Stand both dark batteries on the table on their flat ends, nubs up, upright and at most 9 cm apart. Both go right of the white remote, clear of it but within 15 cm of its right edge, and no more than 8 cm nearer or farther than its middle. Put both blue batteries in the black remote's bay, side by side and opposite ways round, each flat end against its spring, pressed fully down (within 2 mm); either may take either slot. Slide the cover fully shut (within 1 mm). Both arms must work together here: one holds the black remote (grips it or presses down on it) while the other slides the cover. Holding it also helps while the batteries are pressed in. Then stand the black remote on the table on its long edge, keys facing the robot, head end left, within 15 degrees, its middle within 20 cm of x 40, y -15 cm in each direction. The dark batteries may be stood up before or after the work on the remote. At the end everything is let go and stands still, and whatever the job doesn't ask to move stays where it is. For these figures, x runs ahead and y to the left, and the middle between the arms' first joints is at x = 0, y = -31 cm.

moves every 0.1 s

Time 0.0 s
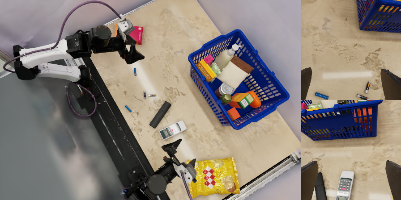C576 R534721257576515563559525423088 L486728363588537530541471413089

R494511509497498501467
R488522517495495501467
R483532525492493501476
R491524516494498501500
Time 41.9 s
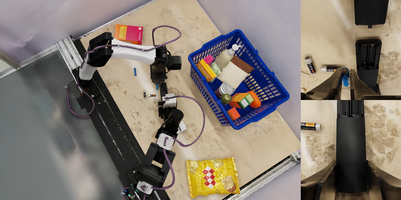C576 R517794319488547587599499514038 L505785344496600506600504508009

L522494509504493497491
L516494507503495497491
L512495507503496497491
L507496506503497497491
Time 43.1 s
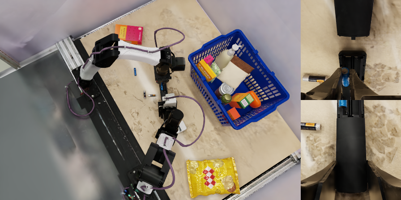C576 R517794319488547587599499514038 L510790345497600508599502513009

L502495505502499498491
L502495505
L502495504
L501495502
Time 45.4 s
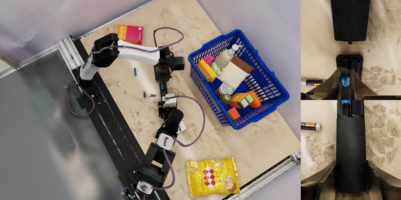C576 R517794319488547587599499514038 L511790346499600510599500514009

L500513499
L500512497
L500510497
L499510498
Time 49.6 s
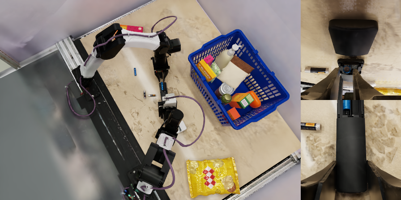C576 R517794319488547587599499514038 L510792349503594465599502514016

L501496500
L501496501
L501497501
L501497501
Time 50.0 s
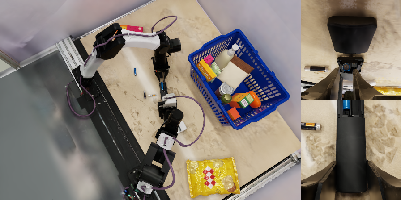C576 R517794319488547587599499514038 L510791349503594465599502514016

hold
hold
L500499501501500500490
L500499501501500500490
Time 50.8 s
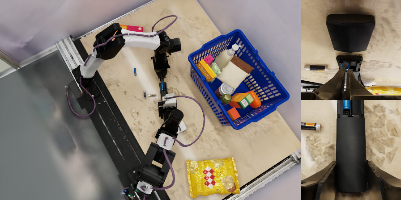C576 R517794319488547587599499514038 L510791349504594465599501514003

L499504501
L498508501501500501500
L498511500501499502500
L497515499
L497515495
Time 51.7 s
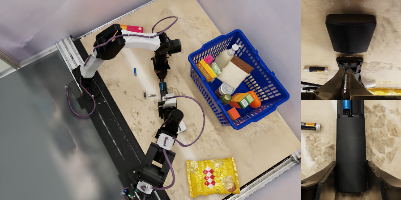C576 R517794319488547587599500514038 L510792348503594466599502514003

L496515485496499503500
L496515487496499503500
L496515489496499503500
L496514491497499503500
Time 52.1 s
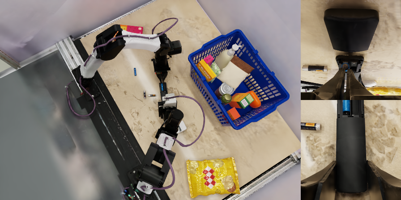C576 R517794319488547587599500514038 L510792347503594465599502514003

L496514491497500503500
L496514491497500503500
L496514491497500503500
L496514491497500503500
L496513492498500503500
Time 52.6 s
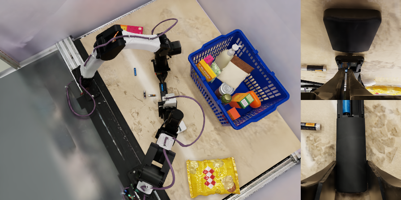C576 R517794319488547587599500514038 L511793345504593463599502515003

L496512495499500503500
L495508498500500503500
L495505502501500503500
L495506503502501503500
L495506503502501503500
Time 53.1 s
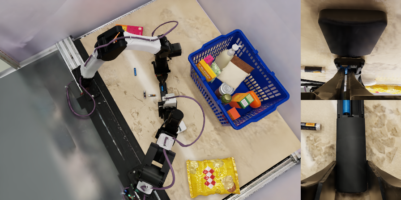C576 R517794319488547587599500514038 L511794344504592461599503515003

L497503502501500501540
L499500501499500500540
L496486502500500500529
L499470507503501497500
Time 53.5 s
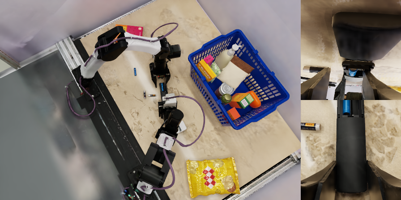C576 R517794319489547587599500513038 L509795342500591459599506514042

L487465511507504496500
L474460514512508495500
L468458516514510494500
L461460518516512495500
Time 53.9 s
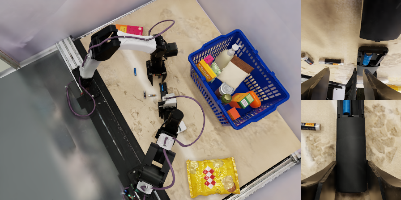C576 R517794319489547587599500513038 L504790343500593464599504511042

L458466519516513496500
L457473518516513497500
L455473519516514498500
L455471520517514497500
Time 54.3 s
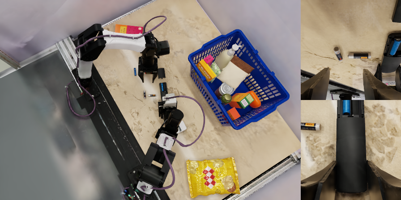C576 R517794319489547587599500513038 L491783346499597476600501500042

L458472519517514497500
L456472520517514497500
L455472520518515497500
L457475519517514498500
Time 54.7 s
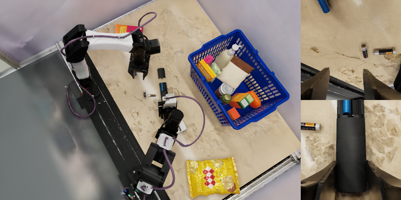C576 R517794319489547587599500513038 L480777348499599489599499488042

L468480516513531498500
L481486514510547498500
L489491512507562498500
L495491511505570498500
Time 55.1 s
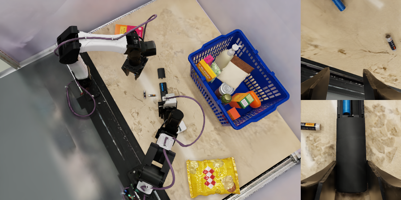C576 R517794319489547587599500513038 L473775349497600495587500451042

L499489512504574497500
L502487513504575496500
L501488514503576496500
L502487514503576496500
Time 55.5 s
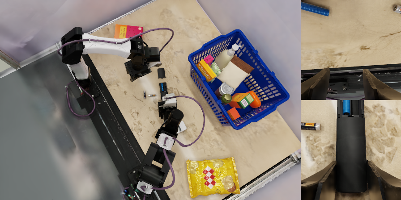C576 R517794319488547587599500513038 L473775348496600496544498410042

L503487515503576496500
L504487514503576496500
L505487514502576496500
L505487513502576496500
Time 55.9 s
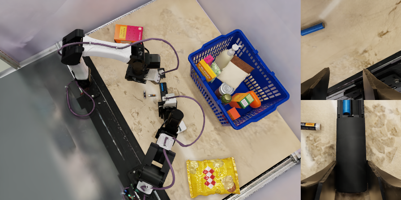C576 R517794319488547587599500513038 L473776348495600497468496405042

L504487513502576496500
L502487512502577496500
L503494519497563493500
L506503525493550491500
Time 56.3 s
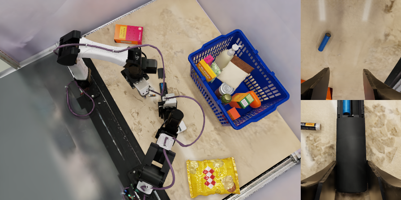C576 R517794319488547587599500513038 L472776350494600498417494445042

L509509527489537491500
L513511526488528490500
L516507519489524489500
L515502511492518490500
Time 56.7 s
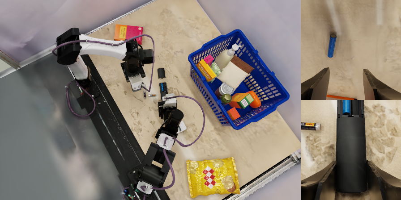C576 R517794319488547587599500513038 L473782357496599489406493467042

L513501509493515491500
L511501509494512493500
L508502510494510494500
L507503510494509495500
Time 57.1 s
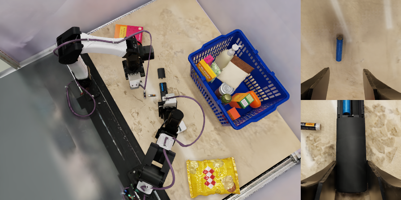C576 R517794319488547587599500513038 L474783358499599484403495477042

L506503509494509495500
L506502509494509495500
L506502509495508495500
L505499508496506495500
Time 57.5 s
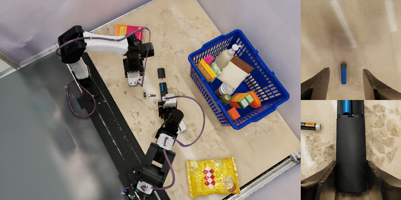C576 R517794319488547587599500513038 L475786360498598479401495484042

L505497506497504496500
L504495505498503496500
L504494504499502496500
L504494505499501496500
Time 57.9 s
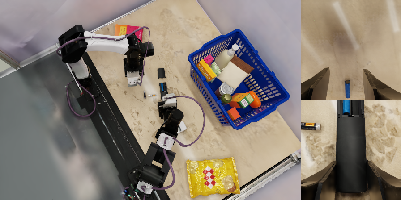C576 R517794319488547587599500513038 L475786360499598478401496487042

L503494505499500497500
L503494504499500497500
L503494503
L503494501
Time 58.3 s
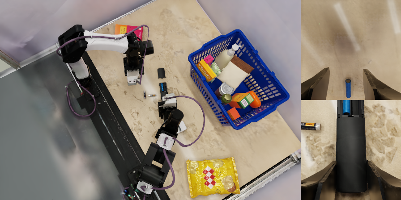C576 R517794319488547587599500513038 L475786361500597477401497487042

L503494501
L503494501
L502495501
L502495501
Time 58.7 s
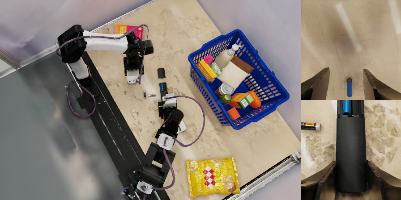C576 R517794319488547587599500513038 L476786361501597477401498488042

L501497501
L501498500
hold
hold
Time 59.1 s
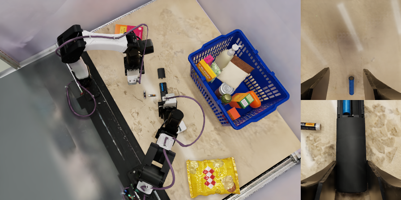C576 R517794319488547587599500513038 L476785361502597477401499488042

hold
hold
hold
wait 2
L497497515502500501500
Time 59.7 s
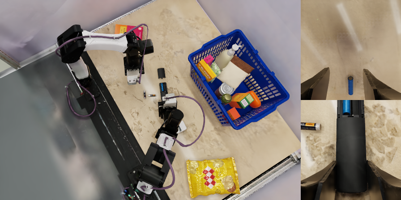C576 R517794319488547587599500513038 L476785361501597477401499488042

L494494528504500501500
L492492538506500501500
L492495532506501501500
L492501527506503502500
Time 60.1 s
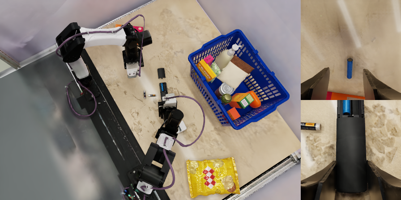C576 R517794319488547587599500513038 L475782369504598479401500483042

L493505524506504503500
L493507524506504503500
L494508523506503503500
L495509520505503503500
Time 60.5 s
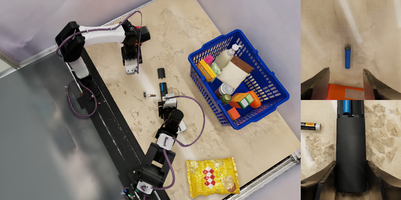C576 R517794319488547587599500513038 L473782375503598483401500484042

L496509518504503503500
L497509517504503502500
L498509516504503502500
L499509516504503502500
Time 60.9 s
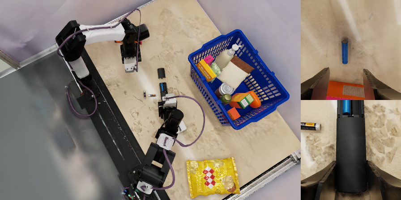C576 R517794319488547587599500513038 L472783378502599484401499485042

L500509515504503502500
L501509513504502501500
L502507511504502501500
L502506509504502501500
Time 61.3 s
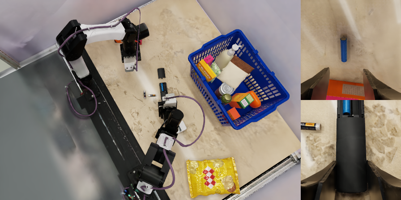C576 R517794319488547587599500513038 L471784380501599484401499485042

L502506508503502501500
L502506508503502501500
L502506508503502501500
L502506507503502501500
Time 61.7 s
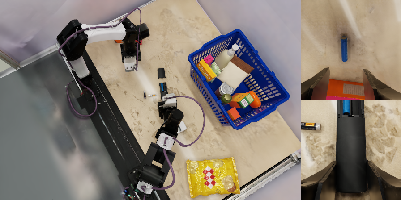C576 R517794319488547587599500513038 L471785381500599486401498486042

L501504505
L501501503
L500500501
hold
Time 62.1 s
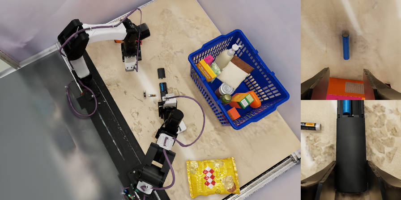C576 R517794319488547587599500513038 L472785382500599488401499487042

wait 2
L499508500
L499515500
L498520500
L496521499
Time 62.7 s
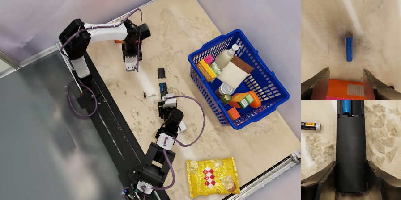C576 R517794319488547587599500513038 L473787383501599488401500487042

L494519497
L496516497
L495515497
L495516497
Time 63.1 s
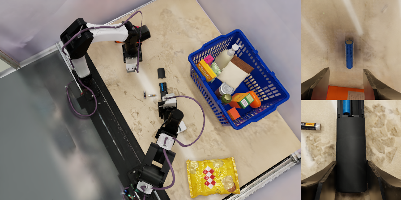C576 R517794319488547587599500513038 L473791383501599489401500487042

L494514496
L494513496
L494513496
L493511496
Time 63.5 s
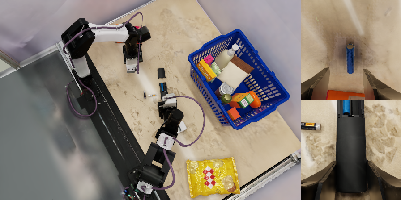C576 R517794319488547587599500513038 L473793383502599489401500487042

L493510495
L493507495
L493506495
L492506495
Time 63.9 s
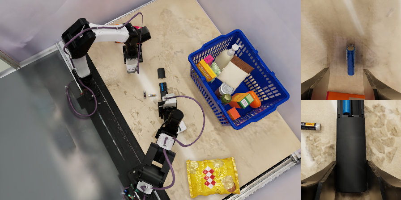C576 R517794319488547587599500513038 L473794383502599489401500487042

L492506495
L493505496
L496503497
L498501499
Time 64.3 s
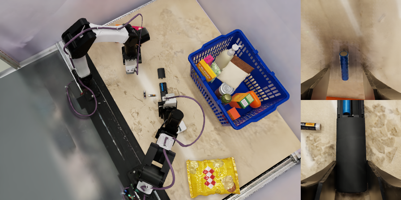C576 R517794319488547587599500513038 L471795382500599488401498487042

hold
hold
hold
L500500500499501500460
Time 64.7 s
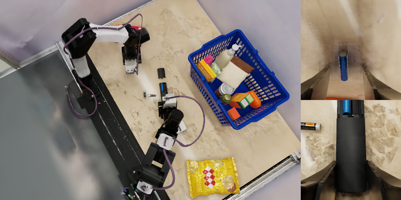C576 R517794319488547587599500513038 L471795382500599488401498487042

L500500499499501500460
L500500499499501500470
L500500499499500500491
L500500499499500500491
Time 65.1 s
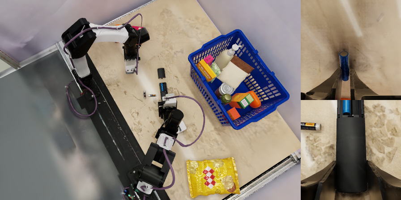C576 R517794319488547587599500513038 L471795383500599488401498488009

L500500499500500500491
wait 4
L500487499
L500474499
L506463493500496500491
L514453490502493499491
L523456481505485498491
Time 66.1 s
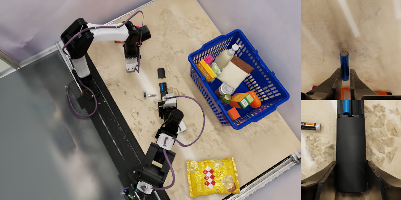C576 R517794319488547587599500513038 L472790382499599487401497486009

L526464471505480500491
L526473466506475502491
L527476469507472503491
L528479472508469503491
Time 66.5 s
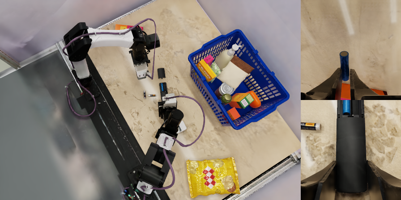C576 R517794319488547587599500513038 L483781371501600491405498470009

L527482472508468504491
L526482472508468503491
L527481472509468503491
L518484482507452503491
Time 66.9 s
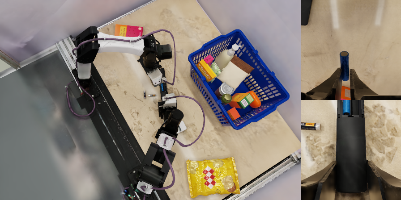C576 R517794319488547587599500513038 L493778361499600496416497446009

L508488491505435502491
L499492500504421502491
L496493503504415502491
L500492504504412501491
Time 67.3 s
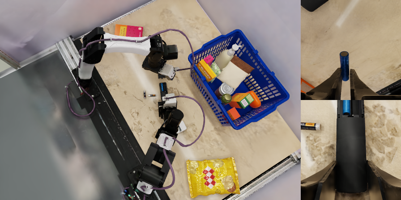C576 R517794319488547587599499513038 L493778360497600497466496406009

L502493502504411500491
L504493501504411500491
L506493500504411499491
L507493501504410499491
